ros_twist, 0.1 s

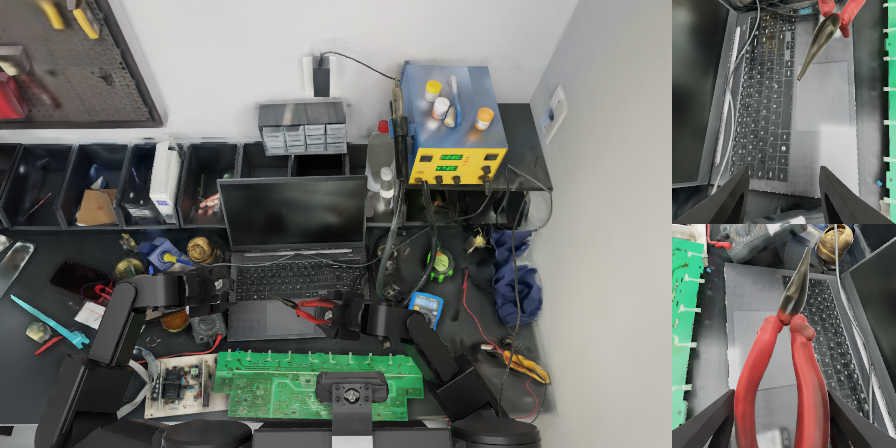R 333 47 135, 32 72 -61, 93 -14 33, 57. L 367 249 176, 27 -62 -74, -96 -9 -27, 45. Camera -22 20 1180, 49 -1 -87, -2 -100 0

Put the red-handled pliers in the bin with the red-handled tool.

right_twist: {linear: {x: 0.014, y: 0.018, z: -0.004}, angular: {x: 0.03, y: -0.02, z: 0.05}}
right_gripper: {position: 0.040}
left_twist: {linear: {x: -0.029, y: -0.150, z: 0.016}, angular: {x: 0.34, y: -0.10, z: -0.83}}
left_gripper: {position: 0.047}
